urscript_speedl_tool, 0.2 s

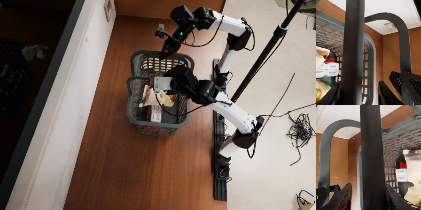R 35 809 673, -63 53 -57, 9 78 62, 32. L 34 807 563, -52 52 68, 4 -78 63, 33. Camera 1235, 2 88 47, 100 -2 0

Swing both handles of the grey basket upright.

speedl(in_tool([0.002, 0.001, 0.003, 0.00, -0.01, 0.00]), a=5) # right
rq_move(172) # right
speedl(in_tool([-0.003, 0.000, 0.002, 0.00, 0.00, 0.00]), a=5) # left
rq_move(171) # left
